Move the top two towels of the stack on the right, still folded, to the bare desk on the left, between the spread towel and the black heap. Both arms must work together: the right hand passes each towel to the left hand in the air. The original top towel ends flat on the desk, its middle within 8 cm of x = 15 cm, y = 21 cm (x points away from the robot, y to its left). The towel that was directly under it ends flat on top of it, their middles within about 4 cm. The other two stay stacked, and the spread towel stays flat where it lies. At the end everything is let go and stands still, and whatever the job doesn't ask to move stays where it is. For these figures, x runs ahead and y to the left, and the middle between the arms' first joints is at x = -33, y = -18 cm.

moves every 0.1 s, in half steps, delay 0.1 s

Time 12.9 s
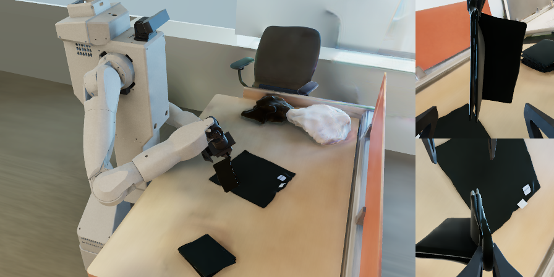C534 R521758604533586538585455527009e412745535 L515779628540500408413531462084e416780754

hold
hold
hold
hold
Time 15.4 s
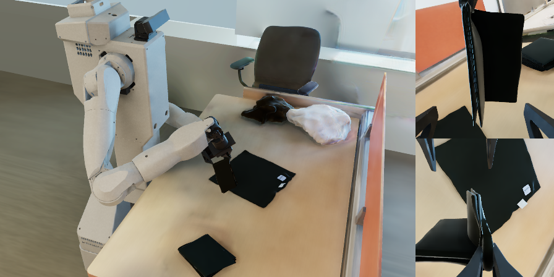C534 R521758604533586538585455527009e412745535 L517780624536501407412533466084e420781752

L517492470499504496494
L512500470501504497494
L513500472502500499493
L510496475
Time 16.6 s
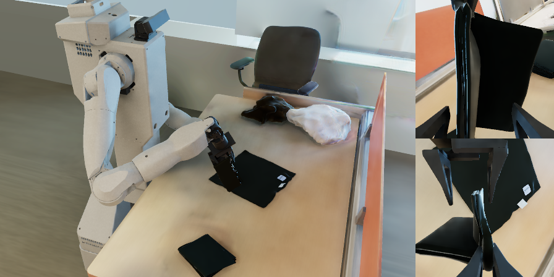C534 R521758604533586538585455527009e412745535 L522779613534501406412535469050e428784742

L501498497500500500460
L499498498500498500476
L499498498500498500491
L499500498500500500491
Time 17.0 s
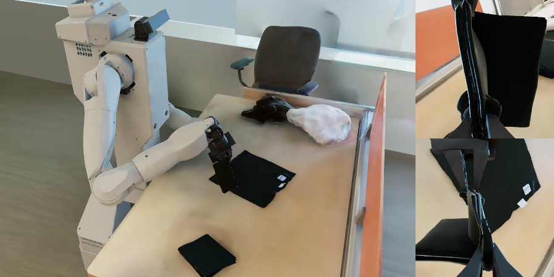C534 R521758603533586538585455527009e412745535 L522779612534501406412536469010e428784742

L499500498498500501491
hold
R495482491500504500522
R491464482500508500522
R482470462496518501518
R475486439492528503500
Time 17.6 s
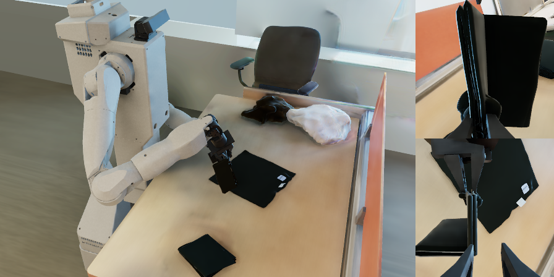C534 R520754602535586537586455523028e410744534 L522779612534501406412535469010e428784742

R466506431491530505500 L508498529507498495491
R464516430491530505500 L519498557512496491491
R466524431491528505500 L524500577517496488491
R467530433491526505500 L528504581519494487491
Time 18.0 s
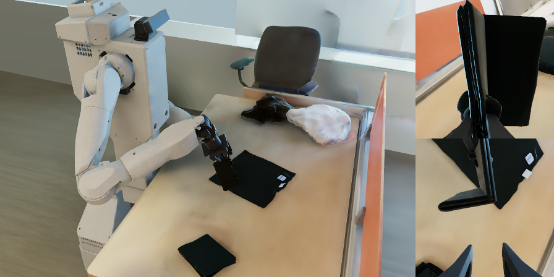C534 R515753590539588526590458507029e401738529 L524778618535503406414539469010e428783746

R467538438493528505500 L521504575517496488491
R468542441493530505500 L518504572515496488491
R467550444492528507500 L524506572517496488491
R470550447494526507500 L526506571517496488491
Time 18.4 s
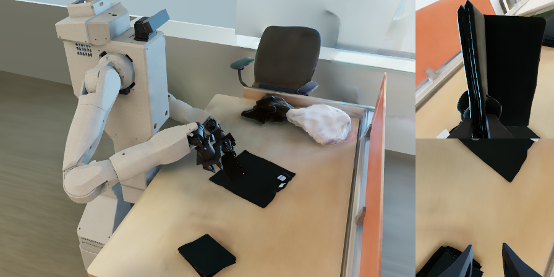C534 R509760578541590514591460491029e391734526 L529779632539510409418549470010e429780758

R472550446493524505500 L526506571518496485491
R470552447493524505500 L529508573522496484491
R470556447494524507500 L528510571522496484491
R470556447494524507500 L532508569520494484491
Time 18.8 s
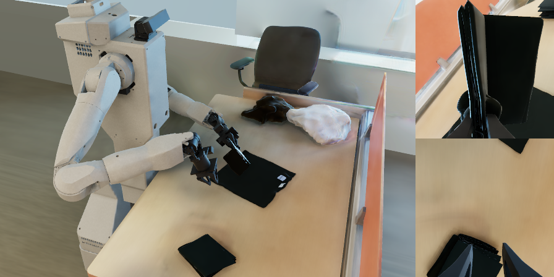C534 R505769568541591504589461477029e383731525 L535781646543517412424560474010e431775768

R472554446493524505500 L532508569520494484491
R473552448493524505500 L531510567520494484491
R471554449494522507500 L532508569520494484491
R473554448495522504500 L534508569520494484491
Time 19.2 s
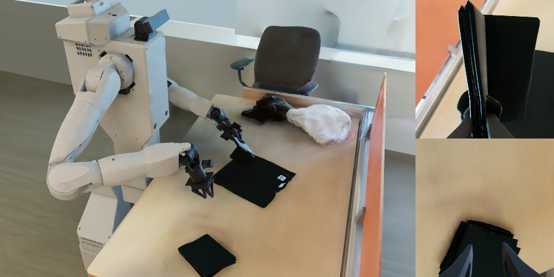C534 R500778558538592494585462464029e377730526 L541783659549523416432571480010e432770776

R473552448495524504500e472518517 L531510567520494484491
R470552453496522506500e473524520 L533510567518494485491
R476544470498516505500 L532510569519496487491
R480534482499512503500 L534512571520496486491
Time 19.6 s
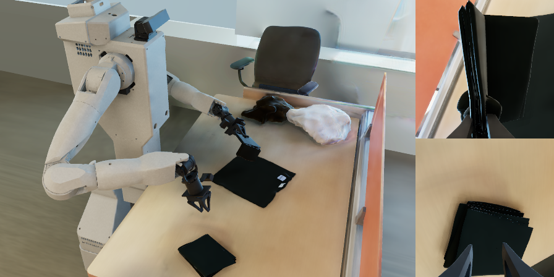C534 R496786548535592484579462453029e373732528 L548784671555528422441579486010e433765784

R487524481496510501500 L534512571520494484491
R489522481497510503500 L534512569520494484491
R489522481499510503500e490528521 L531512567520496486491
R490522478498510501500e487534524 L534510569520496486491
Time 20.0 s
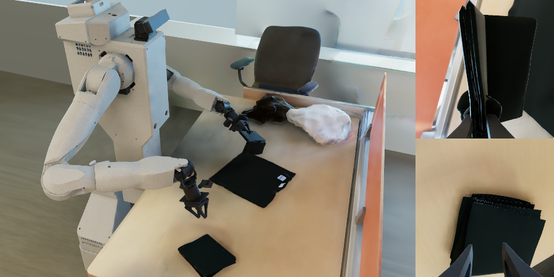C534 R494790544533592481576462448029e371734529 L554786685561532428449586495010e434760790

R486530486499510503500 L536508570520494484491
R483532489499508504500 L534510569520494484491
R487524481499510503500 L531512567519494487491
R486522480498510501500e488530526 L533510567519494487491
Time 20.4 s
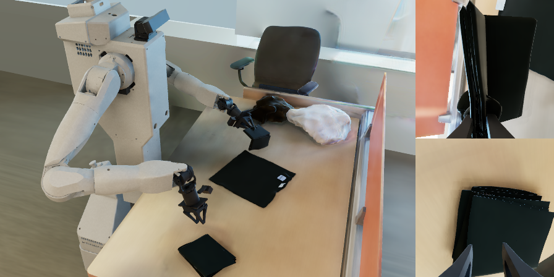C534 R492795541531593478573462444029e369738533 L561788698567534434458591504010e435756795

R491514488498506501500e489534528 L527506552513496489491
R493514505 L517504536510498492491
R493512511 L515504529509498495491
R496504501 L515502529508498493491
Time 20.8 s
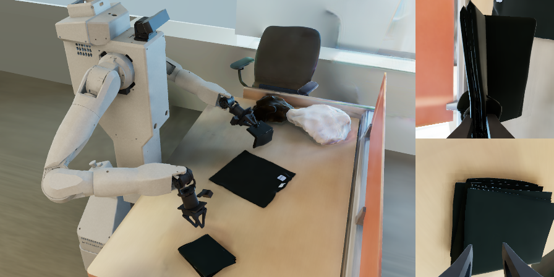C534 R491797538530592475571461441029e368742536 L565790706571535439464593511010e436753798

Re497528522 L517500530508498493491
Re496534529 L515500531510498492491
R501504504 L514500527509498495491
R496508508 L515500524507498495491
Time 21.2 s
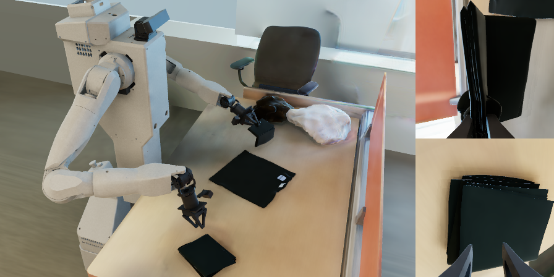C534 R491796538530592475571461441029e367746539 L568790711573535442467593515010e436751799

R498498494e498528524 L512500521507498495491
R500494494e499536532 L509498514505500496491
L509496512503500497491
R495510510 L510496516504498494491
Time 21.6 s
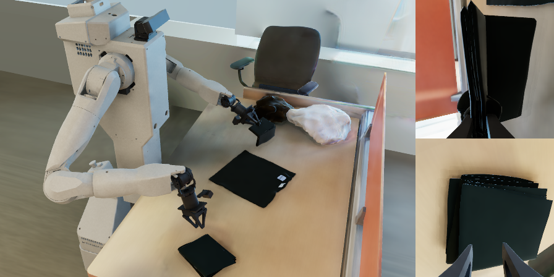C534 R491796537530592474571460441029e367749542 L569791714574536443469593517010e437750800

Re500530528 L511496519504498494491
R502494493e502536535 L511498517505498496491
L509498512
R496508508 L507496506
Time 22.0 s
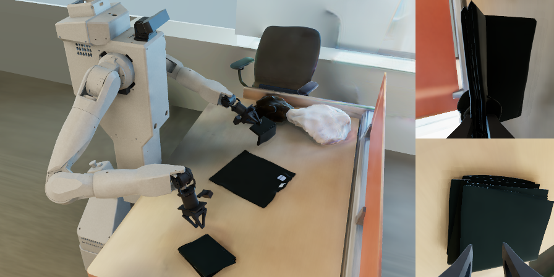C534 R491796537530592475571460441029e367752545 L570791716575535445470594519010e437750800

R497500497 L504494505
R500496494 L504494505
R501496496 L503494503
L503496503
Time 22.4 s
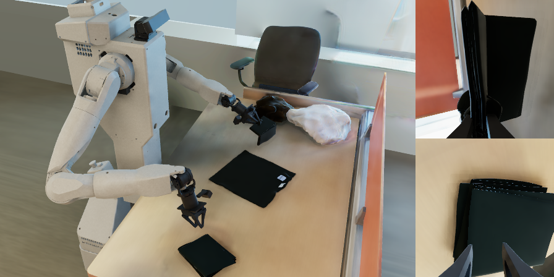C534 R491797538530592476571462441029e367753546 L570791717576535445470594519010e437749801

L503496503
hold
hold
hold
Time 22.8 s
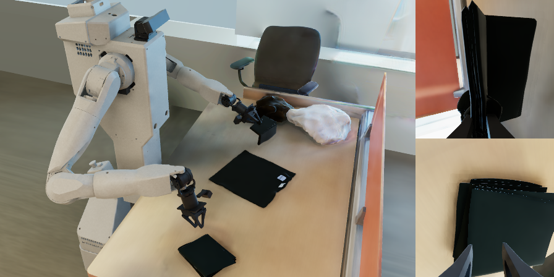C534 R491797539529592476571462441029e367754546 L571791717576535445471594520010e437749801

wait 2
R501514496507506506500 L481520513501500502491
R502526493513512512500 L463538526504500505491
R509528488513516512500e539532520 L447552534506502511491
R512524491513514512500e539536524 L442552534507502512491
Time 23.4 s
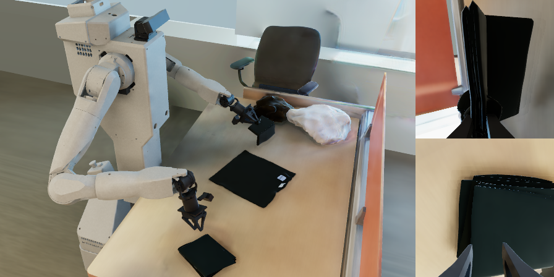C534 R490800537523595479570469436029e370755547 L567795721576537446470593521010e434747802

R512528498512512510500 L448548532509500512491
R511526496512512510500 L453554528510500516491
R507522491510512509500 L462558518510502516491
R508524493510512509500e530518512 L474554511507502512491
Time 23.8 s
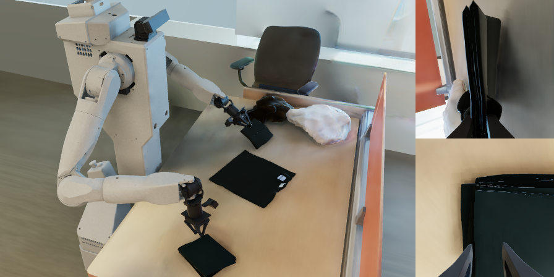C534 R491806536513598485567480428029e376760550 L558803727573545448463589526010e429743805

R506526498507506506500e521522522 L488546507505500509514
R507530502 L494540507505500507513
R499520509502500499489 L480518514504500505524
R493508509500500500489 L463502526501500502515
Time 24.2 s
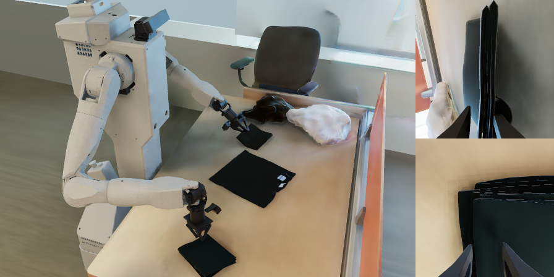C534 R492811536509599489565486425027e379763553 L555811729570551450458586529024e428742806

R491504510500500500476 L448496532501500502508
R493502509500500500483e491510516 L443498529
R495502504500502500492e496512518 L452494520
R498502505500502500492 L465490515e457492499
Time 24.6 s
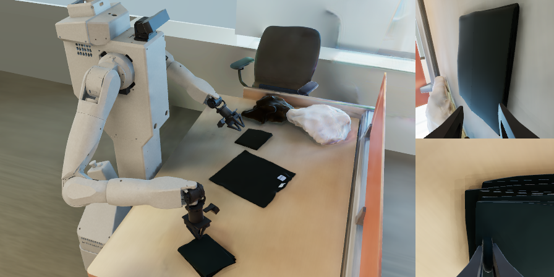C534 R490812537509599489564486425009e378764554 L548810735570552451458586530034e422737809

R500502506500500500492 L468486512e452502492
L471482513
L467492510
Re501510515 L471496508e455514480
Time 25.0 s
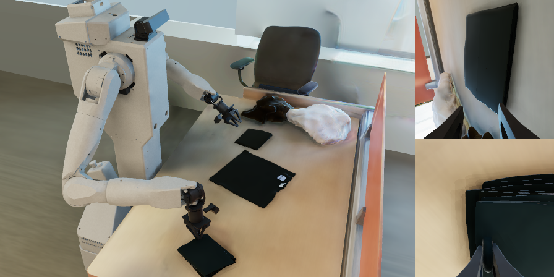C534 R490812537509599489564486424009e378765556 L544805738571551451459586529034e414736809

Re502512516 L479492506e451526471
R500502506 L484492504
L483496500
L484494504e464526471
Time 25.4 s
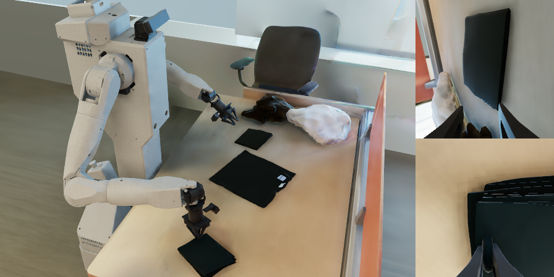C534 R490812538509599489564486425009e378766558 L540804740570551451458586529034e407738805

L485492505e455536459
L488498502
Re500510513 L490502495
Re500508513 L497500497e491514486
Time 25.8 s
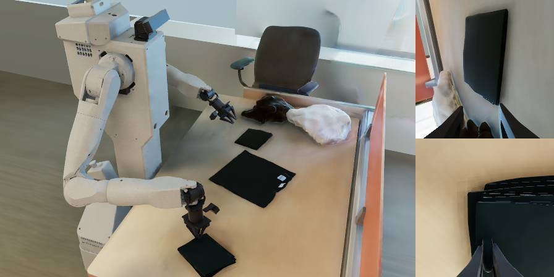C534 R490812538508599489564486425009e378766558 L538803741570551451458586529034e401741801

Le493512488
hold
L498502494
L499500496
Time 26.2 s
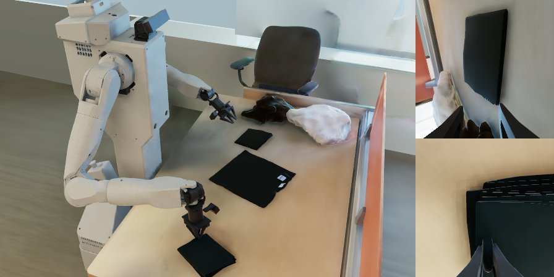C534 R490812538509599489564486424009e379767559 L538802742570552451458586530034e401742800

hold
hold
hold
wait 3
R503486497501496497492 L495488474493502505500
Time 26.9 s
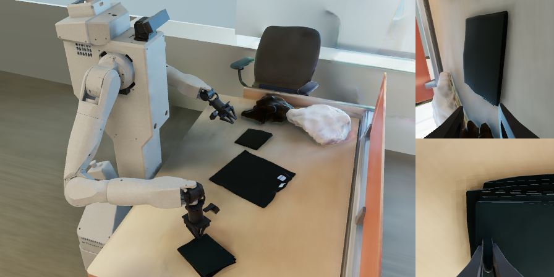C534 R490812537509599489564486425009e379767559 L538802741570552450458586530034e401743799

R506470493501492497492 L489476447484502510500
R512446487502488495492 L489466429480504509500e486538462
R516430479502484493492 L490466431482502509500e483546453
R516442479500488494492 L496476459487498505500
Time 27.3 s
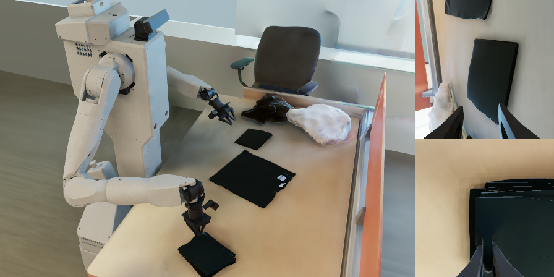C534 R491806537511599491569486429009e378766556 L536798731565552444452585523034e400746797

R515444482498488494492e503466454 L496480465489500504500
R515438484501484496492e502456446 L494484466489500506500e491528469
R515424477501480496492 L494480460489500506500e489534459
R514440476498490494492 L497480469490500502500
